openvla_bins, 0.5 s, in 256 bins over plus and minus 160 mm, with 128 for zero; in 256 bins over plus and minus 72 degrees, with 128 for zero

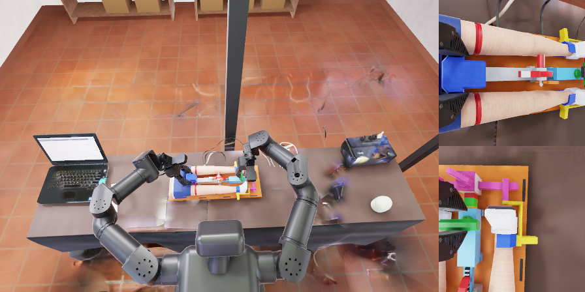R 134 168 1358, -1 53 84, -100 6 -5, 28. L -168 183 1349, 50 44 74, 4 85 -53, 52. Camera 1339, 0 -54 -84

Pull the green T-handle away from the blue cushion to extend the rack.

132 128 128 127 128 128 62 128 128 128 128 128 128 96
